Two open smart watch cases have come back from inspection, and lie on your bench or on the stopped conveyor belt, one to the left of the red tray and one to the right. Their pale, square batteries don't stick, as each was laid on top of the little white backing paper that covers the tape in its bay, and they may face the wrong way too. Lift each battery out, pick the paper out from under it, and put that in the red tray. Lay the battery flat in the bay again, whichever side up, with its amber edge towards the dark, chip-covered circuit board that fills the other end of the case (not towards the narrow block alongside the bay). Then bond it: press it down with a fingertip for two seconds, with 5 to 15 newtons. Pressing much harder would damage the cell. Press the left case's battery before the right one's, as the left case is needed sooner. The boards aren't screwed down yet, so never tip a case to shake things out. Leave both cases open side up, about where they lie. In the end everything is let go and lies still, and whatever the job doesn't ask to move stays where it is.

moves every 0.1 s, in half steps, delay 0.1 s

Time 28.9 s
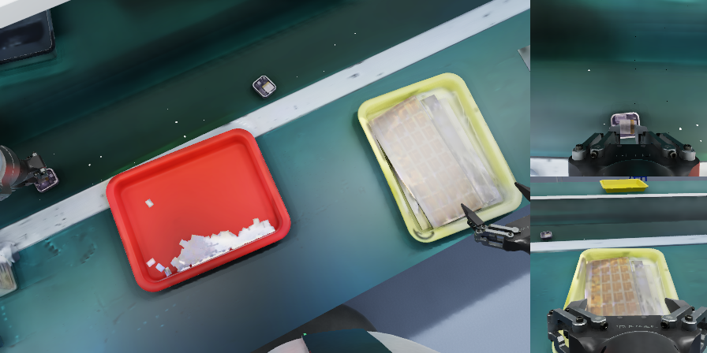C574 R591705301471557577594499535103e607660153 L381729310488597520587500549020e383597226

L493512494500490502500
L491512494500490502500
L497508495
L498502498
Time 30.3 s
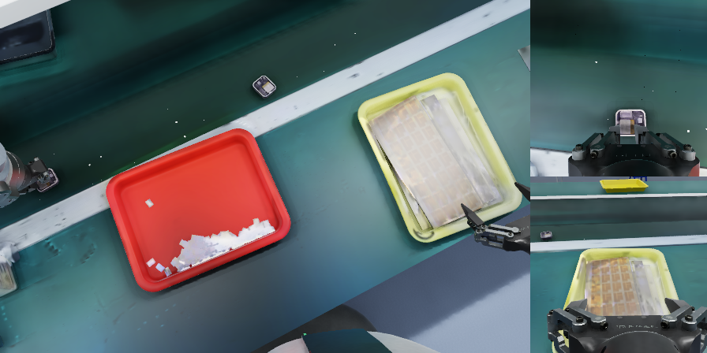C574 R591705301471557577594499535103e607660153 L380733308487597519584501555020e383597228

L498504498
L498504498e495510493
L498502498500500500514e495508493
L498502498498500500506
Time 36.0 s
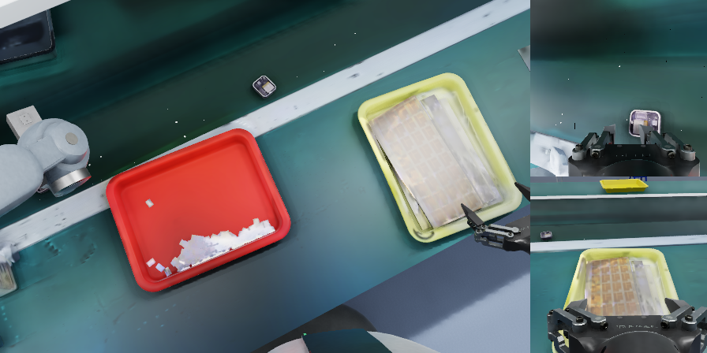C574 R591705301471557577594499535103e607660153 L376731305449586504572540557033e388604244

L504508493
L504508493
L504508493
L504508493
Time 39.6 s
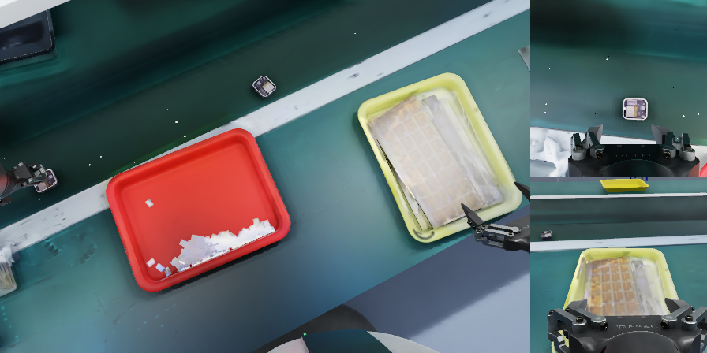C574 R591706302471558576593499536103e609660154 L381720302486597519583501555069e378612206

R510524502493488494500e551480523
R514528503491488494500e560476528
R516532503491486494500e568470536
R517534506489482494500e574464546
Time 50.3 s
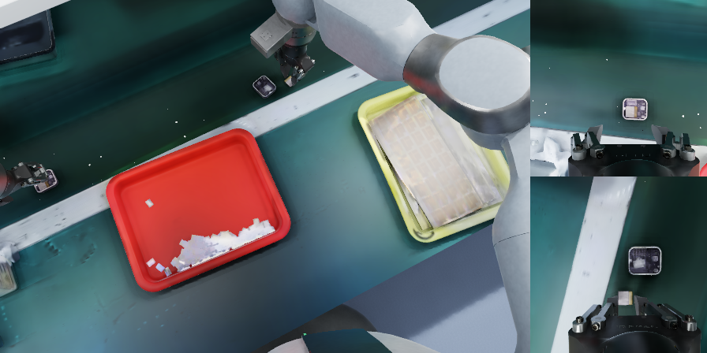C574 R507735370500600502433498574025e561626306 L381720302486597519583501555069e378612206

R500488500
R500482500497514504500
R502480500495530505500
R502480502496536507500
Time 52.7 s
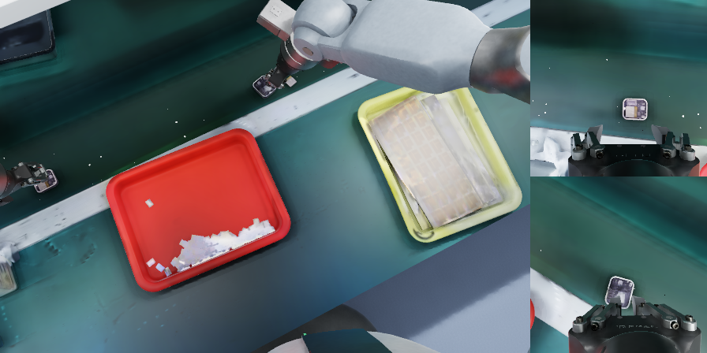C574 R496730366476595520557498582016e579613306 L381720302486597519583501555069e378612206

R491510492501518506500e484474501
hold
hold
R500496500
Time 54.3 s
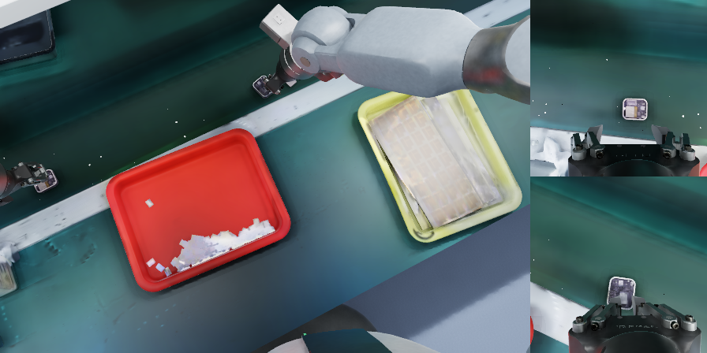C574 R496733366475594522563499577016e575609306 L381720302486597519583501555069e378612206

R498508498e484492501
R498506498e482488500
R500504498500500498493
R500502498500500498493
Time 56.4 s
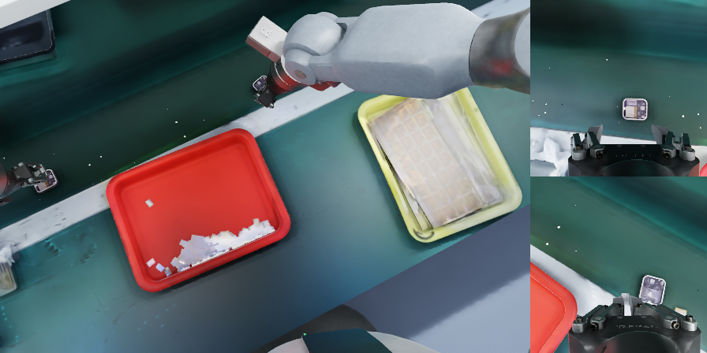C574 R490726353472594518552499586009e573598304 L381720302486597519583501555069e378612206

R476466448502480500500
R473476441502480500500
R470486435500480500500
R470492435500480500500
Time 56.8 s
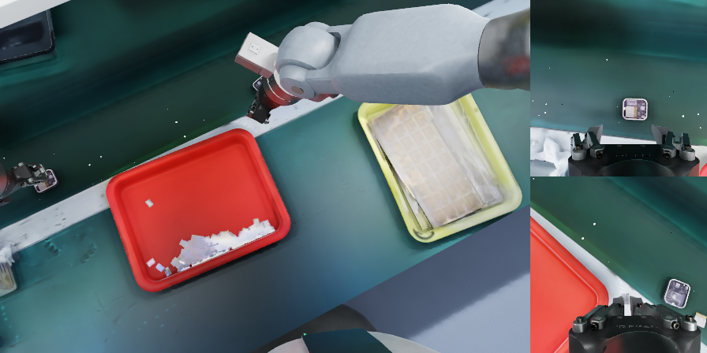C574 R486721342471595514540499592009e572593303 L381720302486597519583501555069e378612206

R470500437502478502500
R470510437502478502500
R474514439500480500500
R479522453498482500500
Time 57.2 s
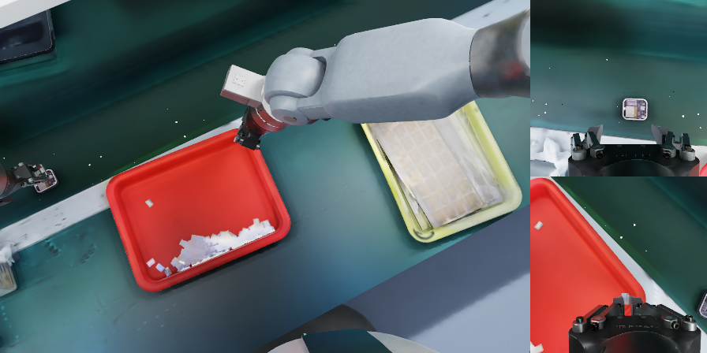C574 R480723329468594510525498597009e570592303 L381720302486597519583501555069e378612206

R484528468500486500500
R490528480500490500500
R495524485500492500500
R496516491502494500500e507524506
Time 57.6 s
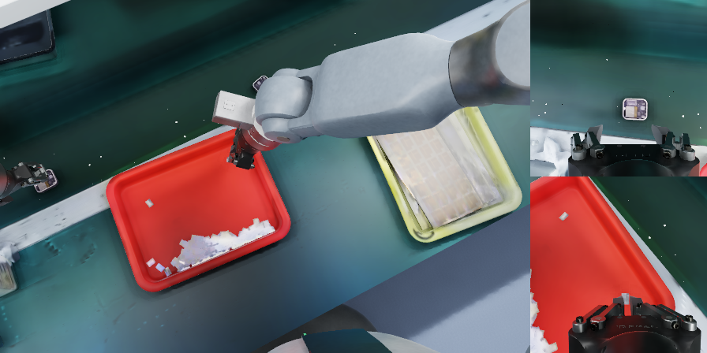C574 R476728321467594506516499599009e566595304 L381720302486597519583501555069e378612206

R497514493502494500500e511526506
R493510493
R495508495500498500500
R495506497500496500500
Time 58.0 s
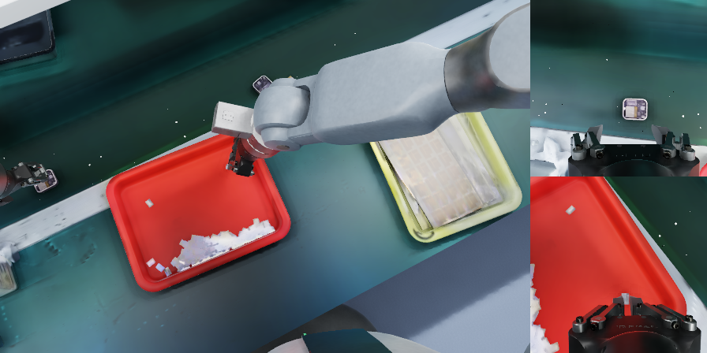C574 R476731319467594505512499599009e567599305 L381720302486597519583501555069e378612206

R495506497
R496508497502496500500e509518504
R498506498e511520504
hold
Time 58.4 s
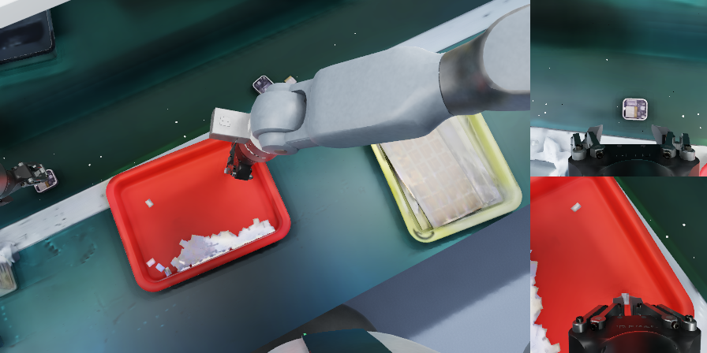C574 R475733317468594504509499600009e566601305 L381720302486597519583501555069e378612206

R499498504
R501498506
R501498506
R499498504
R499498504
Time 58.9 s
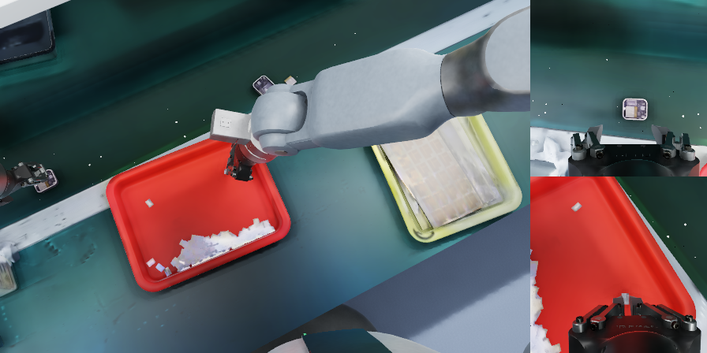C574 R475733318467594504509499600009e567602305 L381720302486597519583501555069e378612206

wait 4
R500498500500500500520
R500498500500500500520
R506482509498496498515
R512466519499492496500
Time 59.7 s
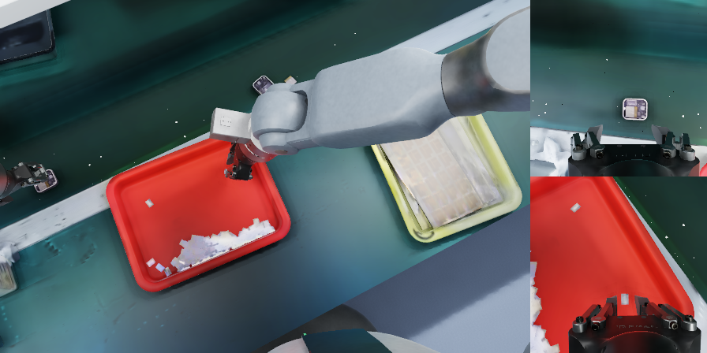C574 R475732317467594503508499600026e567601305 L381720302486597519583501555069e378612206

R523446546504480493500
R532438553502470488500
R535454568505472487500
R535478570504474489500
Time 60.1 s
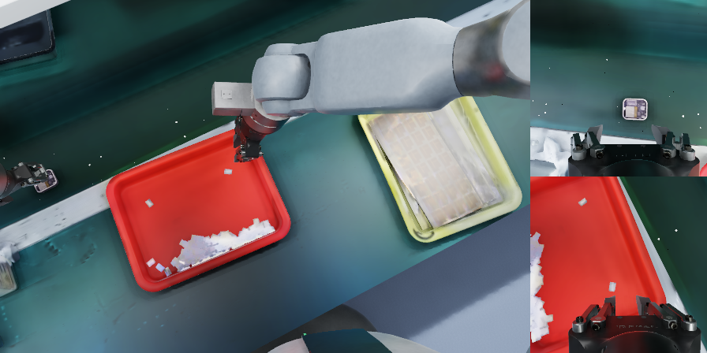C574 R480722325473596498491499600028e566592303 L381720302486597519583501555069e378612206

R535494560502480488500
R534496564504480489500e493516505
R534500564504476491500e498526508
R531504559504480493500
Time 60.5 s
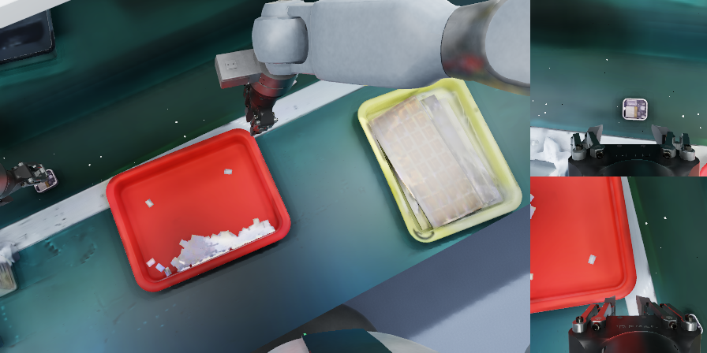C574 R487720337482598496473499596028e562591303 L381720302486597519583501555069e378612206

R535510560506478491500
R533516560504474491500e492540511
R534518556504478491500e500550512
R529518557504482493500
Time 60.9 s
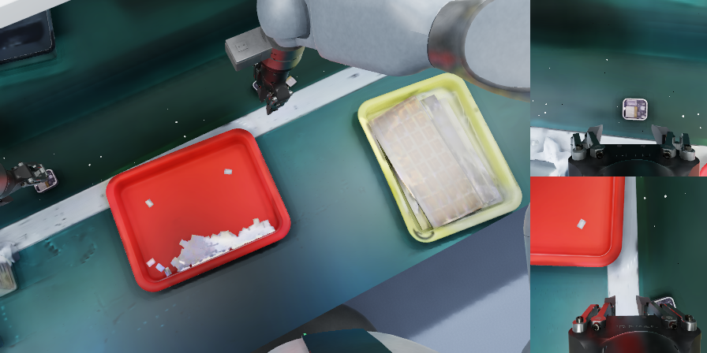C574 R495722349490599497455498590028e560597304 L381720302486597519583501555069e378612206

R531516559506478491500
R531516557506478491500
R529516549506480493500e501544506
R527516546506482493500e509546508
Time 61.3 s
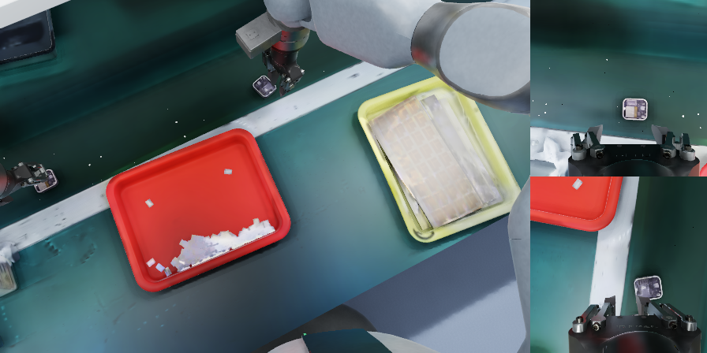C574 R501725360496600499441498581028e557604305 L381720302486597519583501555069e378612206

R516516532502488498500
R514512529505490497500
R510508520503490496500
R506514511e504530503
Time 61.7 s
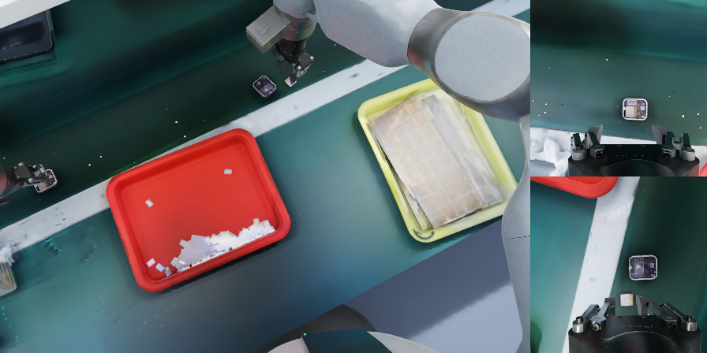C574 R505727368499600502434498575028e558611306 L381720302486597519583501555069e378612206

R505518507e510534502
R500518502
R502514502
R501514504
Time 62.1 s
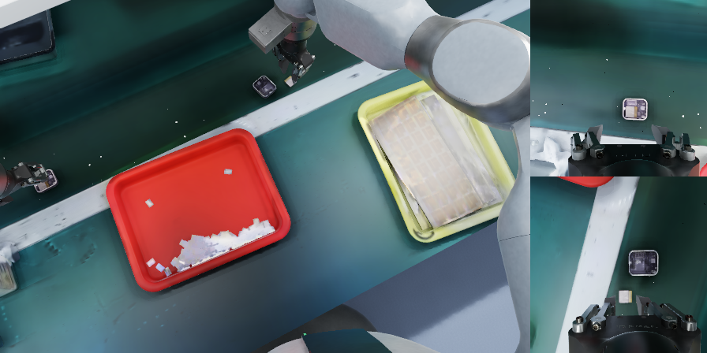C574 R507730369500600502432498574028e558615306 L381720302486597519583501555069e378612206

R500516502
R500514502e506526501
R500508502e508520502
R496504497
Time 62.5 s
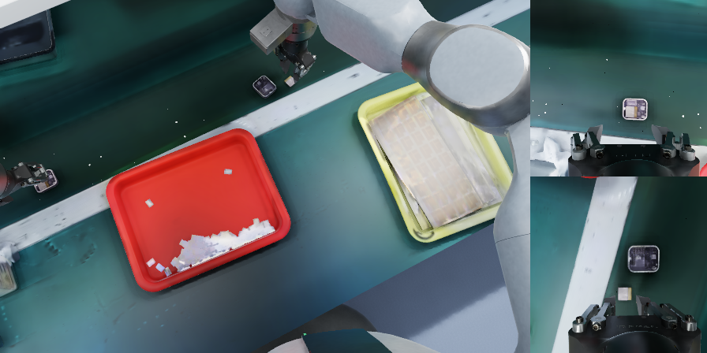C574 R507732370500600502432498573028e558619306 L381720302486597519583501555069e378612206

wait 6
R500506498
R500510500500502500500
R500512500
R498510502
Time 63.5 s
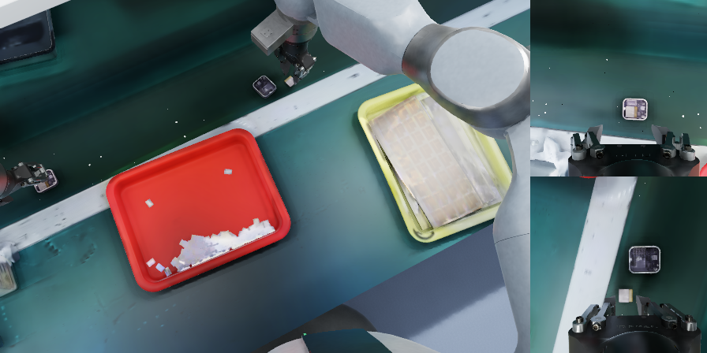C574 R507733370500600502433498574028e559620306 L381720302486597519583501555069e378612206

R496510499
R496510499e506518499
R498506500e508518500
R498504498
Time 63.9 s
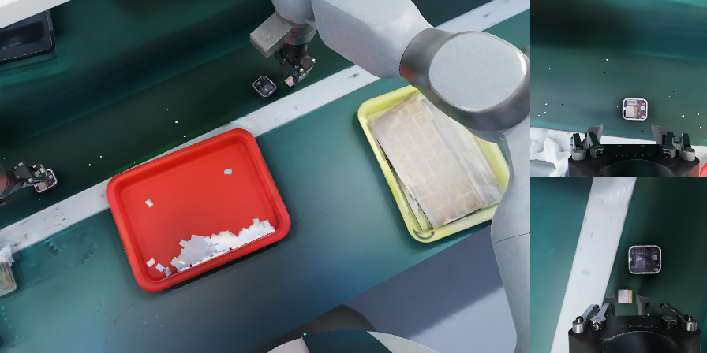C574 R507735370500600502433498574028e559622306 L381720302486597519583501555069e378612206

R502500502500500500487
R502500502500500500487
R500502500500500500491
hold
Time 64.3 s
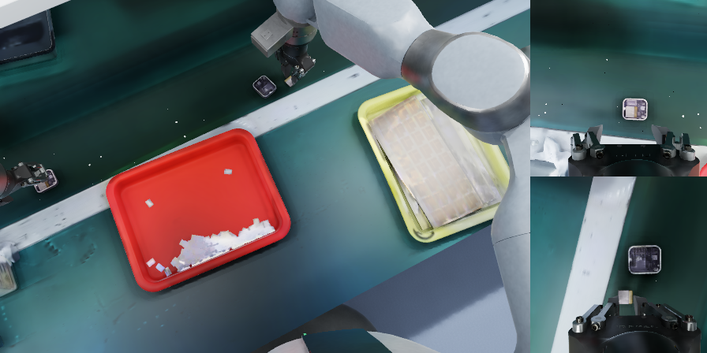C574 R507735370500600502433498574020e560623306 L381720302486597519583501555069e378612206

R498498500
R500494500
R496474499502500500506
R494456499504500503500
R475462495e516484501
R462482488502498502500e502500500
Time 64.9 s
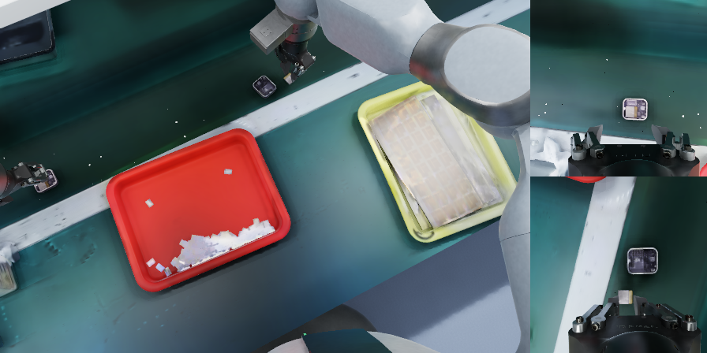C574 R506730370499600504433497574020e562620306 L381720302486597519583501555069e378612206

R455496479501496504500
R467498483
R477494491
R480498496
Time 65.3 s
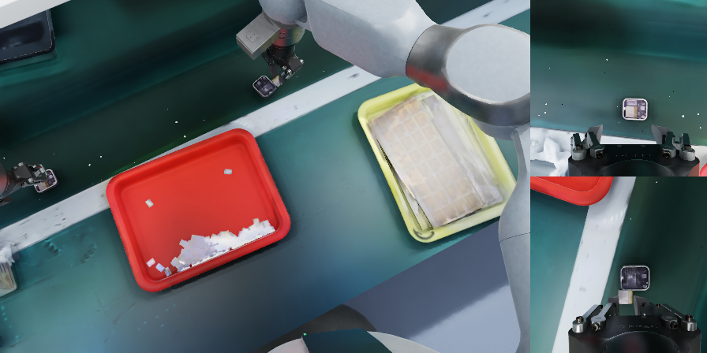C574 R500729367498600504432495573020e561620306 L381720302486597519583501555069e378612206

R482502496
R486506497
R486508497e502514500
R486506497502500502500e504514499
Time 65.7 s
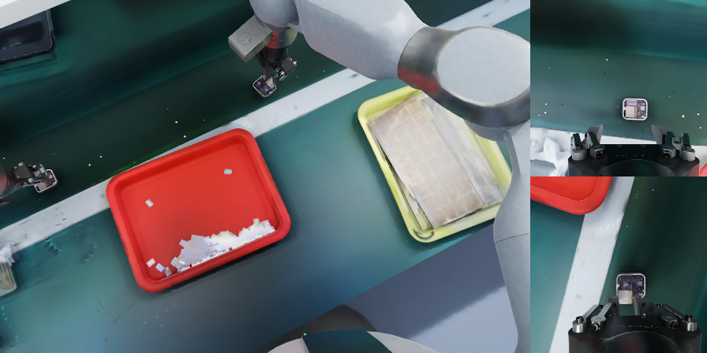C574 R497730367498600505432495573020e559621306 L381720302486597519583501555069e378612206

R485506493
R493506496
R498504500
hold
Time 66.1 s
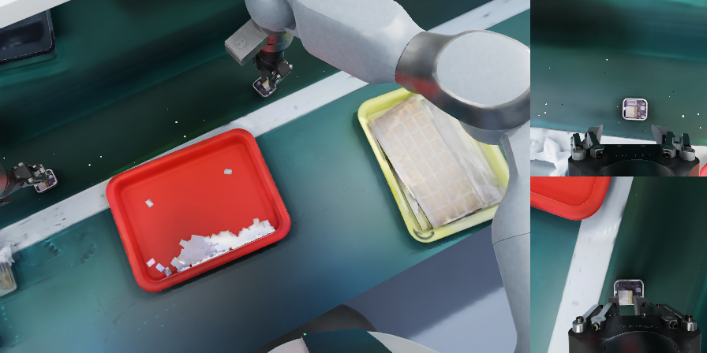C574 R495731366497600505432494573020e559623306 L381720302486597519583501555069e378612206

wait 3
R500502502
R500504502
R500506500
R500506498
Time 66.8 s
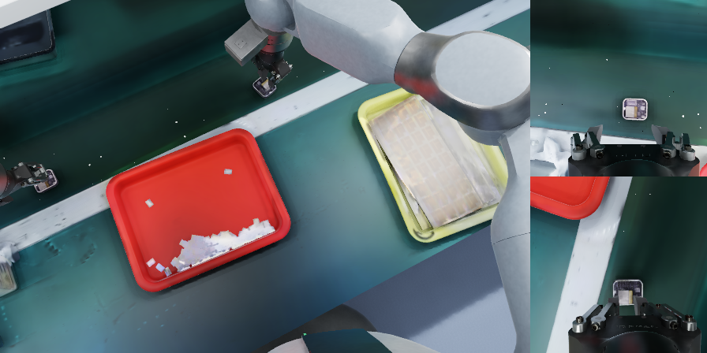C574 R495731366496600505432494573020e559623306 L381720302486597519583501555069e378612206

R502506498
R504506499
R504506499
R504504499
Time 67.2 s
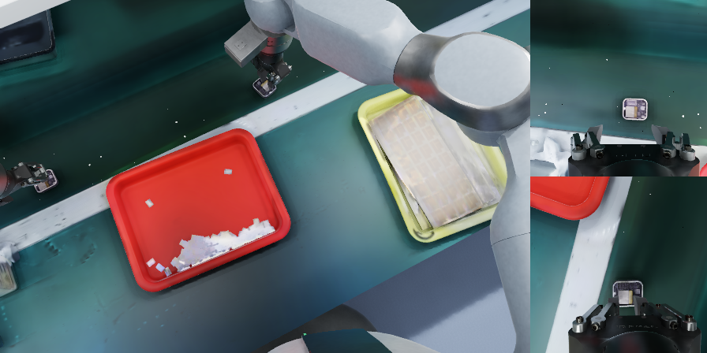C574 R494732366496600505432494573020e559623306 L381720302486597519583501555069e378612206

R504502499
R504502499500500500514
R504502501500500500506
R504502501
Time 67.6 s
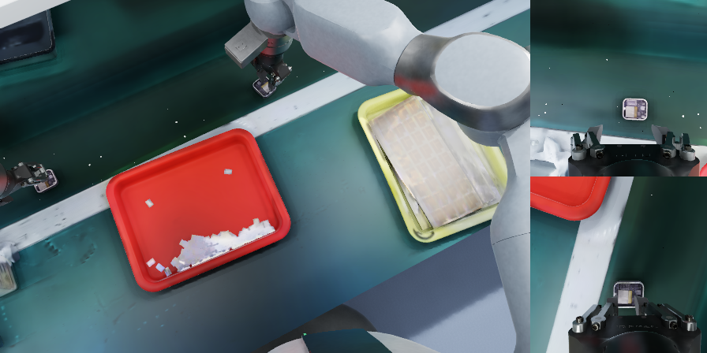C574 R494732366496600505432494573025e559624306 L381720302486597519583501555069e378612206

hold
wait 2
R502498500
R502496500
R500490500
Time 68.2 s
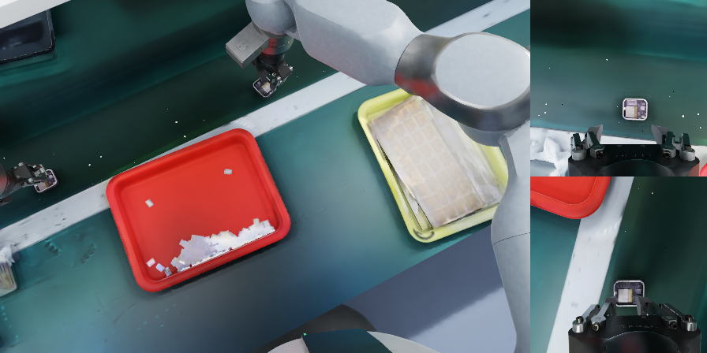C574 R495732366496600505432494573026e560623306 L381720302486597519583501555069e378612206

R498486500
R493484507509500508507e534498503
R485486511515500517507e560496504
R483494505512500519506
